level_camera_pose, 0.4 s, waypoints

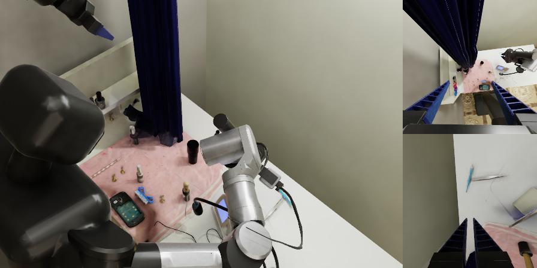R 148 1095 771, 35 88 32, -61 48 -64, 16. L -235 669 885, 47 81 35, 59 0 -81, 103. Camera 1208, 0 77 64, 100 0 0
R537774443535588532439548436016 L441667471547581535559500419103

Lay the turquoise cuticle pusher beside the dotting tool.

R557793443540590519419544461017
